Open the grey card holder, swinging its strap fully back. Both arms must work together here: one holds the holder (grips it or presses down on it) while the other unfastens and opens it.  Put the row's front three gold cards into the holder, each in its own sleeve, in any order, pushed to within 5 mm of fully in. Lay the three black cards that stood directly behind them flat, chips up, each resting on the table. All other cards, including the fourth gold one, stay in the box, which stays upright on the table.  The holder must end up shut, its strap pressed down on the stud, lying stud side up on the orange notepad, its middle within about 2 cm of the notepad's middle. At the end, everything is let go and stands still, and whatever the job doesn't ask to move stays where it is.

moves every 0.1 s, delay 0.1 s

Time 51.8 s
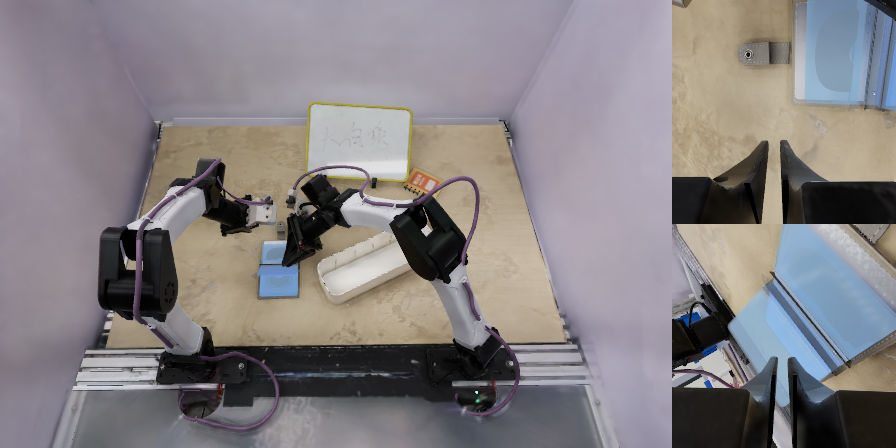C560 R470729353427563474560578519007 L448724374553583516504517402010

R533454496502507481500 L503500491494501496500
R529456497503506484500 L502502491495501497500
R535456497503508482507 L502502493496501499500
R541460496502509479507 L501501496
R539470495500508481505
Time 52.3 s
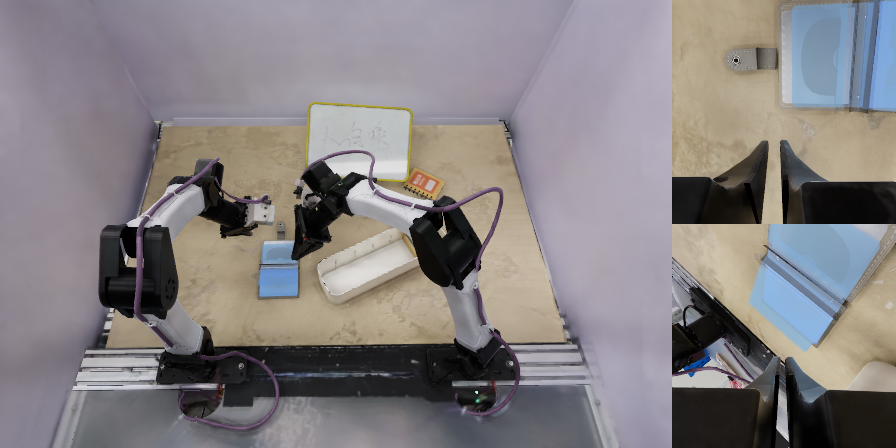C560 R478718354440578483576562517010 L449724372557582511503511401010

R544469495500510479500
R550468496500511478500
R545472496500510480500
R550470497501511480508 L504502503498500500500
R555471498501512478508 L508503504496500500500
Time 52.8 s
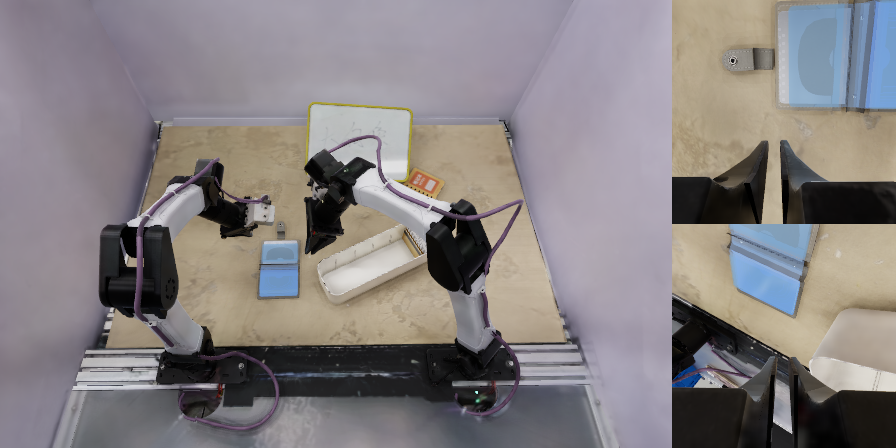C560 R488710355456589491589545511012 L449724372557582510503511401010

R550475497500510481506 L509504504495500500500
R554474499501511479505 L511505502493499500490
R558475497501512478500 L514505500492499500490
R552478495500510481500 L512504499493499500495
R557477496501511479500 L513505499492499500500
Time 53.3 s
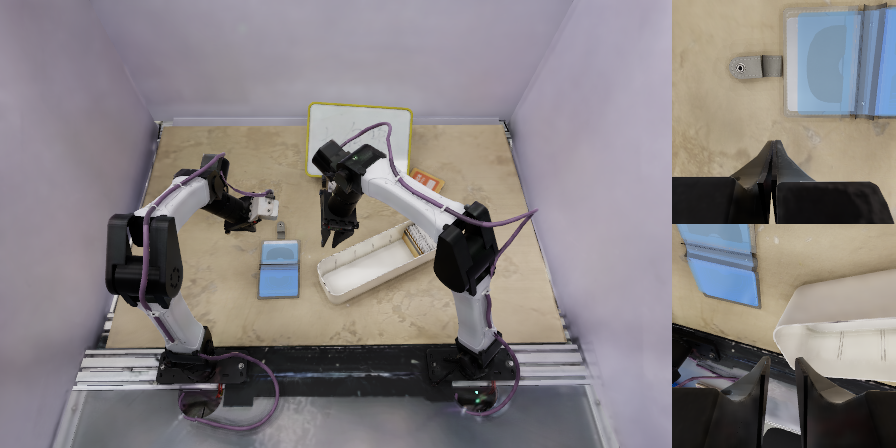C560 R499706357473596497596527503022 L452725375557582507502507400000

R561477497501512478500 L513506498491498500500
R554480496501510480500 L512505499492498500500
R558481495502511479508 L509504497494498500500
R562481495503512478508 L505501495495498500500
R555482494502511481506 L503500495497498500500
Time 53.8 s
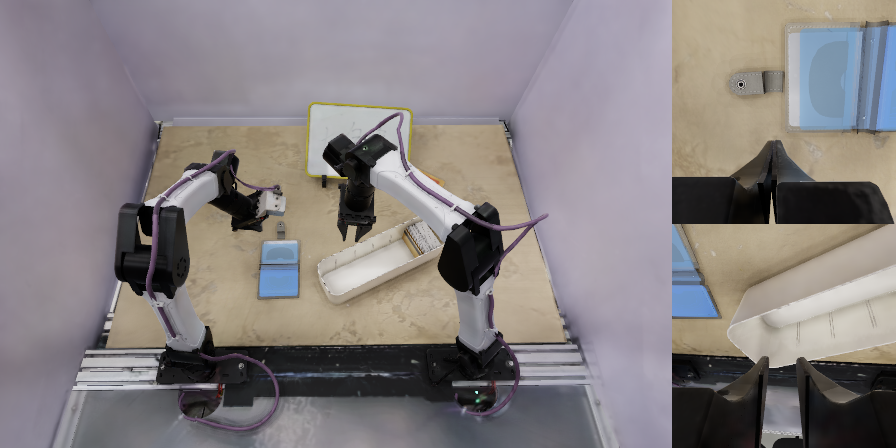C560 R513703360495600503600505492029 L455727375557582501503500400000

R560484495504512480500 L503499496
R563487495505513480500 L503500496
R556490493504511482500 L503500497
R561494492504512479500 L503500497
R563498493504513477500 L501500498
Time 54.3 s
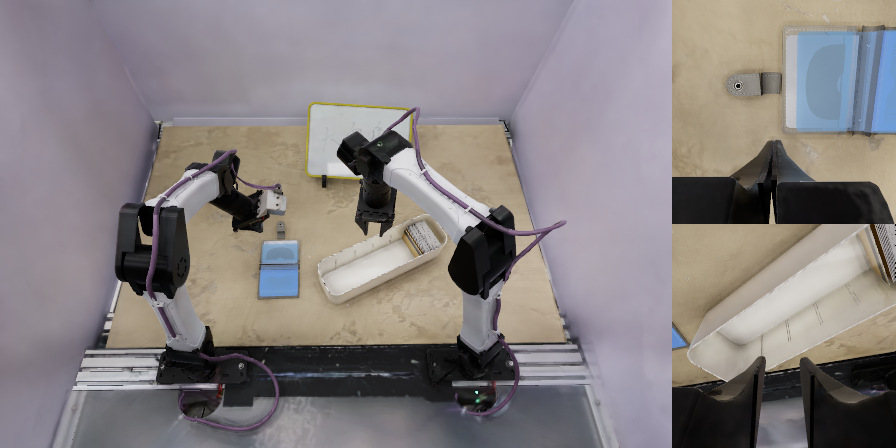C560 R527701363512599512598491480030 L455727375557582501504498400000

R557500492502511479500
R553501492501511480500
R548500492500510481500
R547502490499509481500
R547504490499509480500
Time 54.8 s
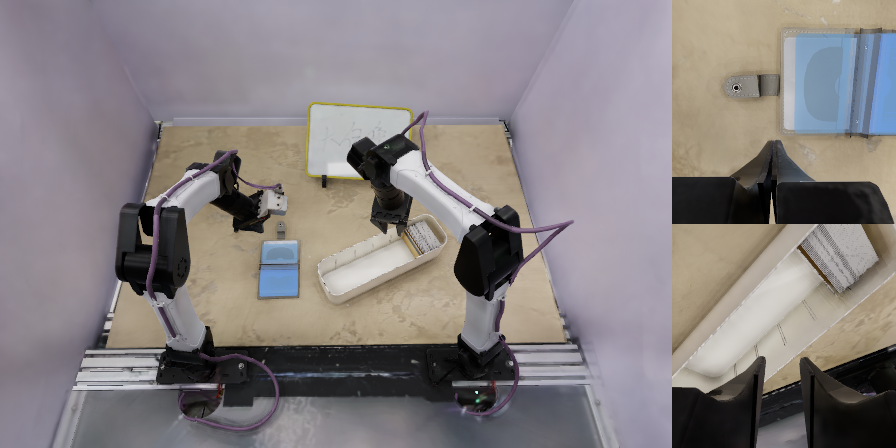C560 R537704364528595514593477470030 L456727375557582500504498400000

R544508490497509479500
R539512490496509478500
R536516489494509478495
R535521487492509477495
R533516485491507480500
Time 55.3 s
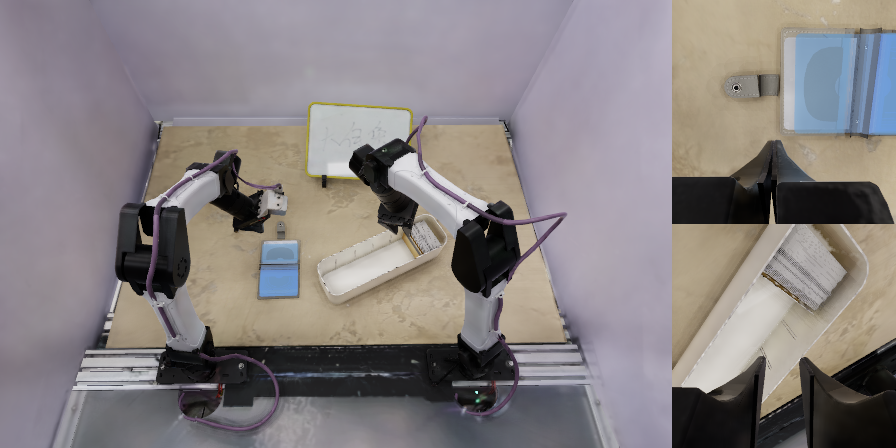C560 R544710366544589513584464460026 L456727375557582500504498400000

R529512485491505483500
R526507485490503486500
R525507484489502487500
R524505484489502487500
R524504484489501488500
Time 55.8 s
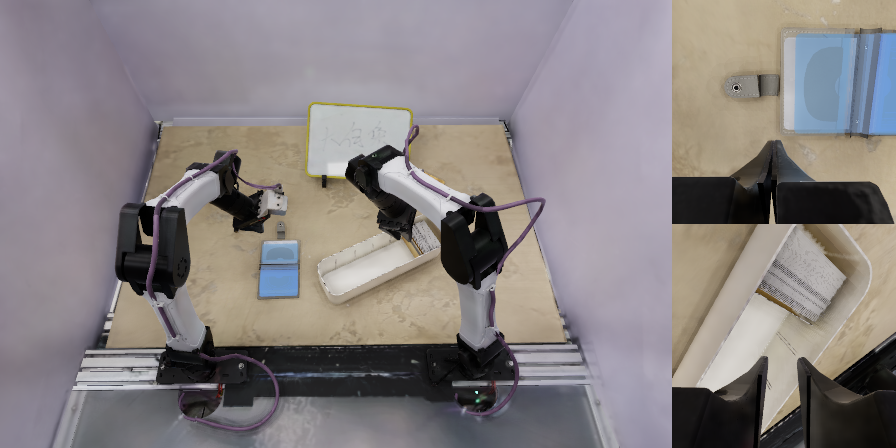C560 R546716366551586508580457459025 L456727375557582500504498400000

R524503484489501488500
R524502485489501489500
R524503485489501489500
R523501485489501489500
R522498485490501490500
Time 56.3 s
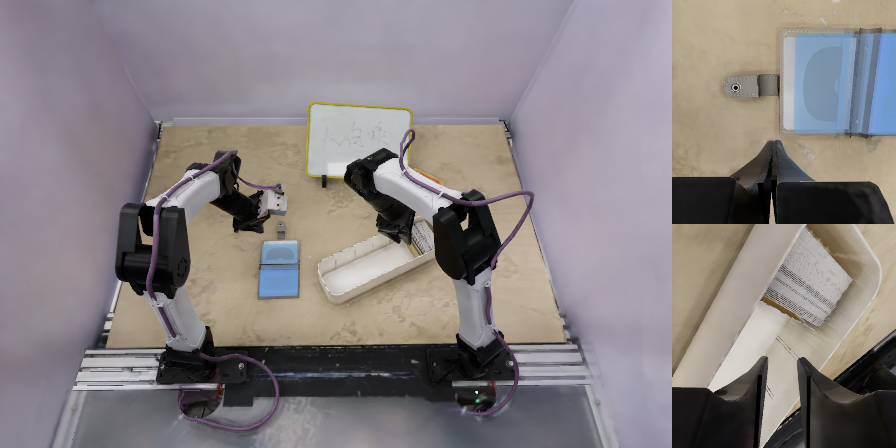C560 R546719366553585505579453460025 L456727375557582500504497400000

R522495485491500491500
R522493486492500491500
R521492485492500491500
R521492486492500491500
R520492486493500492500
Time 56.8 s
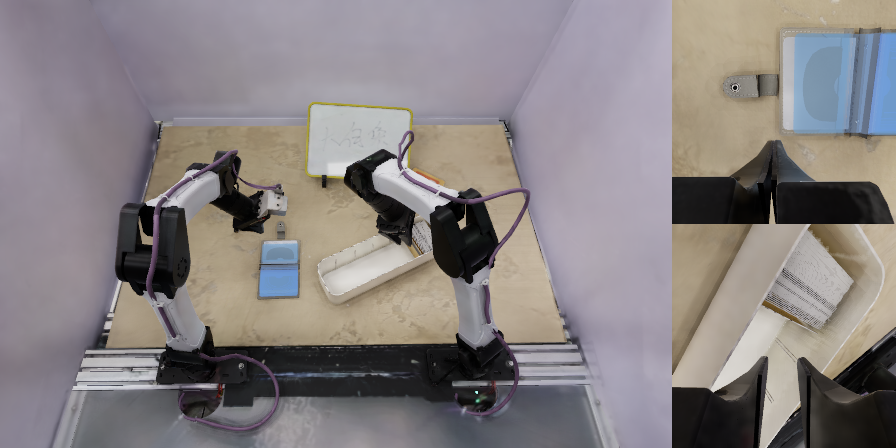C560 R547720365554584503578451461025 L456727375557582500504497400000

R517494487493500493500
R512495489495500495500
R506496492496499497500
R502497496
R500498499
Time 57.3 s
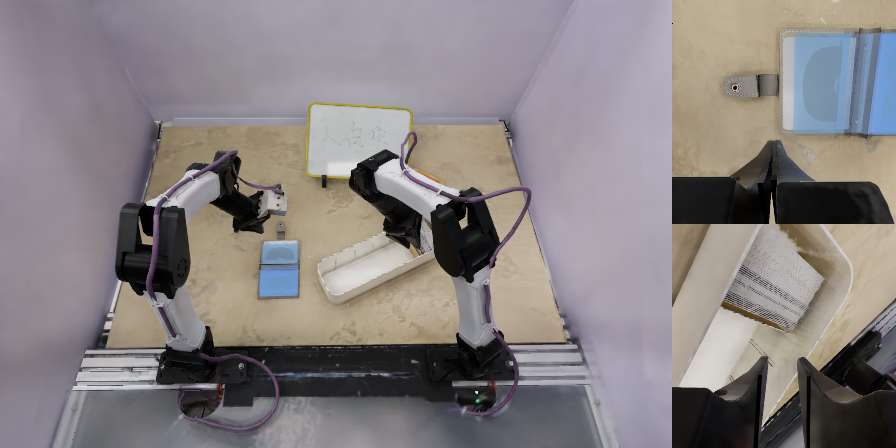C560 R552718362560580498574443464025 L456727375557582500504497400000

R499499500
hold
R498500501
R498500501
R498500501
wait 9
R504503503
R509505504
R509509503
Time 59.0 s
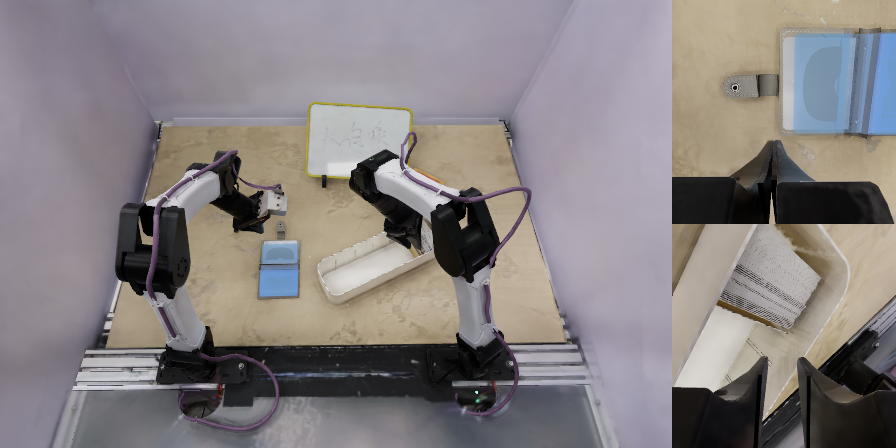C560 R552719362560580498574443465025 L456727375557582500504497400000

R508511502
R504510503
R501506503
R501506503
R501507502
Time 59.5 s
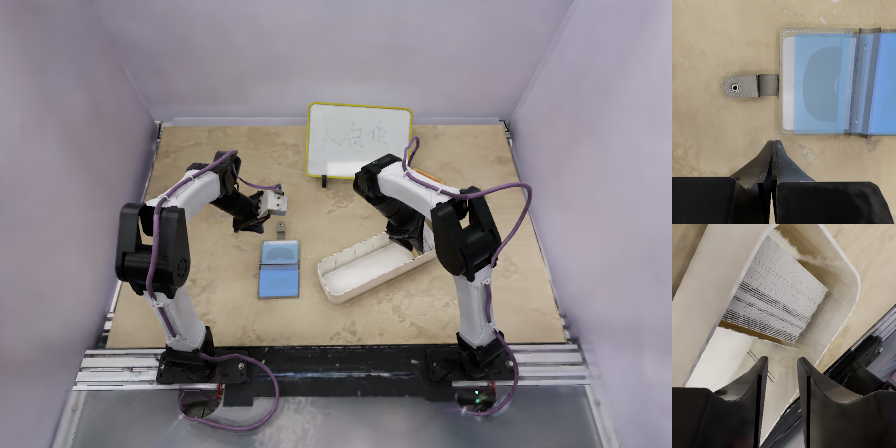C560 R554722363560580497574443464025 L456727375557582500504497400000

R502509501
R502510501
R502508501
R502506501
R502504500
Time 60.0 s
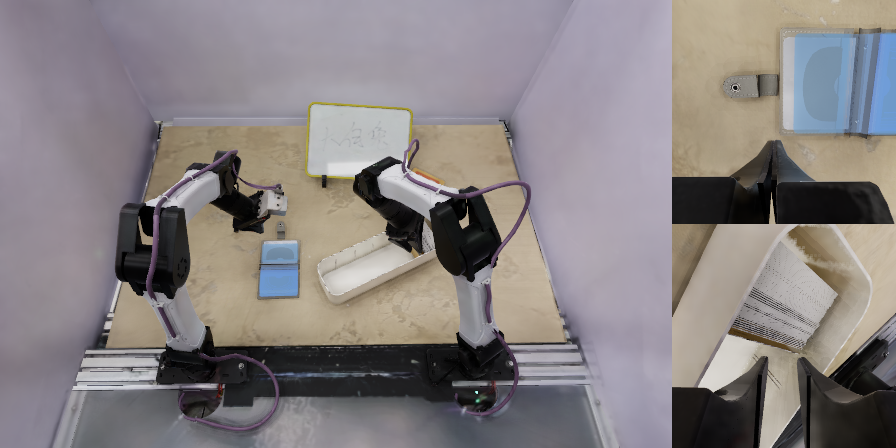C560 R554725363559581498575444464025 L456727375557582500504497400000

R502503500
R503502500
R503502500
R502502500
R502502500
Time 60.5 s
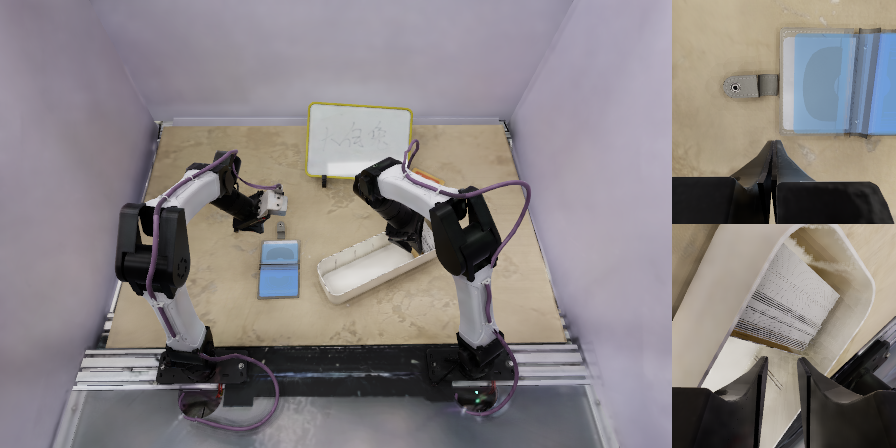C560 R554725363559581498575444464025 L456727375557582500504497400000

hold
hold
R501503500
R500505500
R500506499
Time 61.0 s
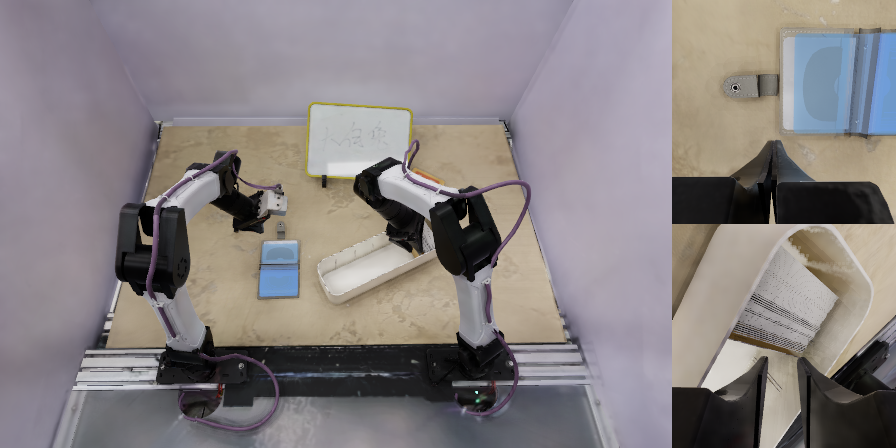C560 R554725363560580498574444464025 L456727375557582500504498400000

R500506500
R500505500
R500505500
R500505500
R500505500
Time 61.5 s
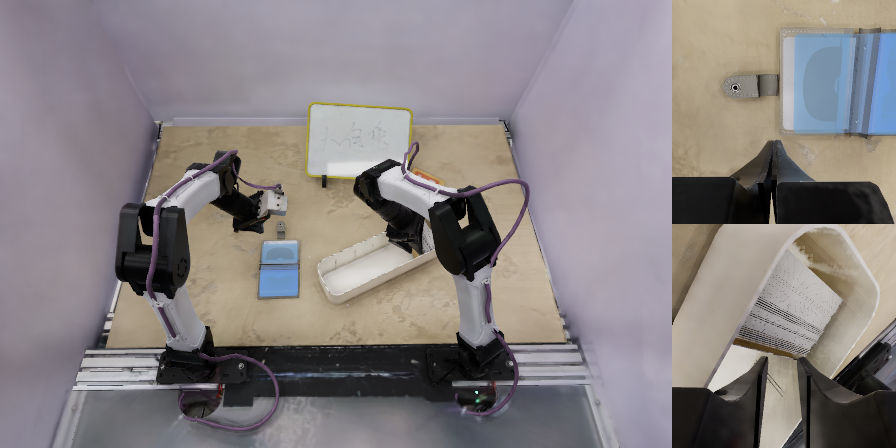C560 R555726363560580498574444464025 L456727375557582500504498400000

R499506500
R499506500
R498507500
R498508500
R497509500
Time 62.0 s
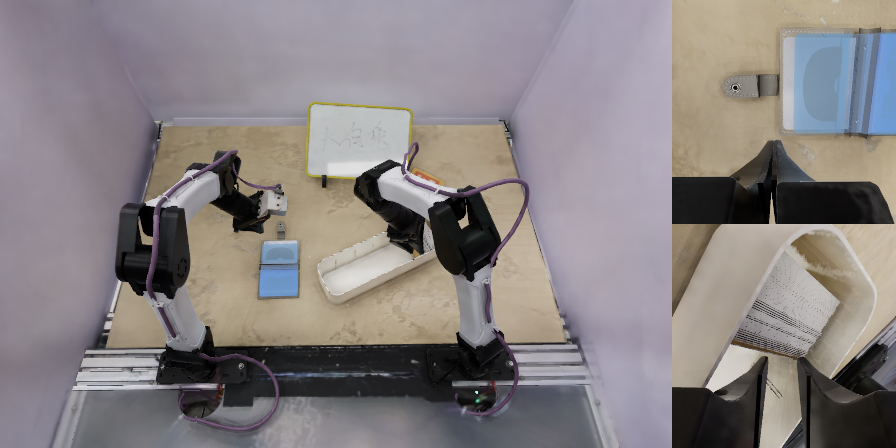C560 R555726363561579499574443465025 L456727375557582500504498400000

R497510500
R496511500
R500500500500500500500
hold
hold
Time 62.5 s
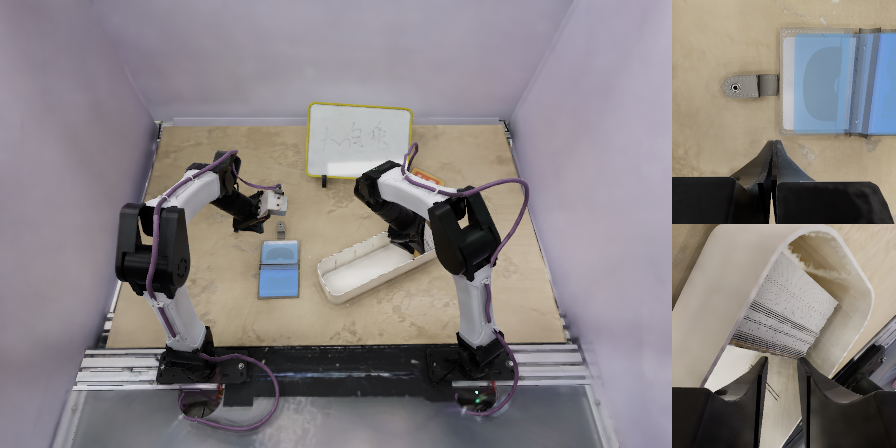C560 R556727363562579499574442466025 L456727375557582500504498400000

hold
R499503500
R499506500
R499506500
R499507500
R497507500
R496507500
R494507500
R494508499
R492508499
R492507498
R491507498
R490507497
R488507497
R487507496
R486505495
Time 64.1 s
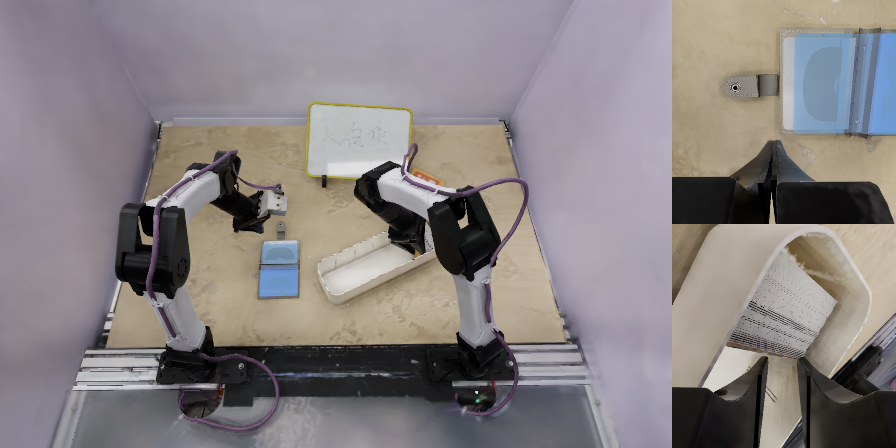C560 R556727362563578500573440466025 L456727375557582500504498400000

R485503495500502502500
R484501495500503503500
R485500496500503503500
R486499497500503503500
R486499497500502504500
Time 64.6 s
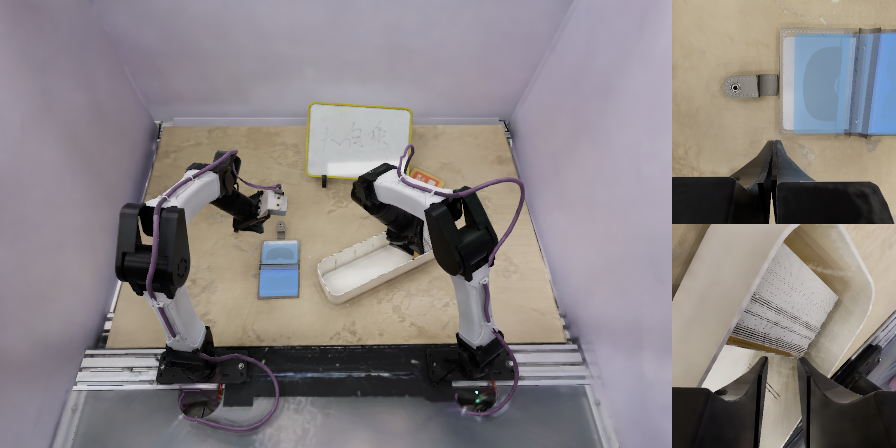C560 R555727362564577500572440466025 L456727375557582500504498400000

R487499497500502504500
R487500497500502504500
R488500497500502504500
R488500497500502504500
R489499497500502503500
R492500497
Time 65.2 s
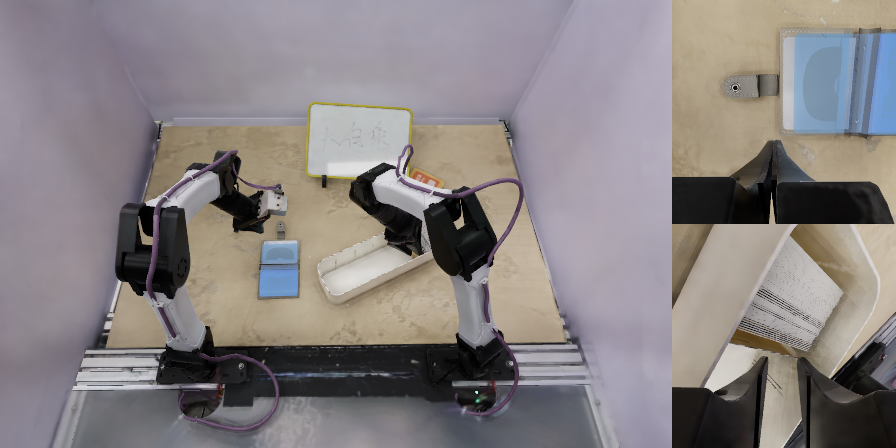C560 R553727361563578500573441465025 L456727375557582500504498400000

R497499498
R501499498
R503498499
R503498500
R502499500
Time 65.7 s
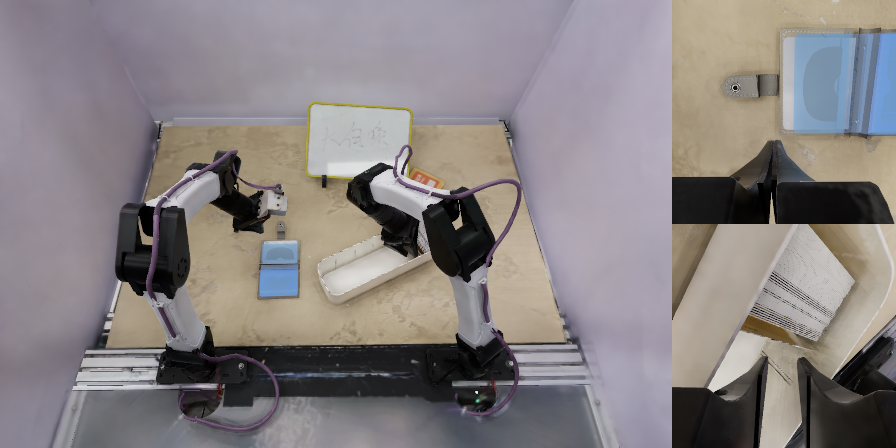C560 R551727361561579498574442464025 L456727375557582500504498400000

R502499501
R502500501
R501500501
R501500502
R501500502
R501499501
R502499501
R502499501
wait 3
R501492501
R501485501
R505480504500500501500
R509476507500500502500
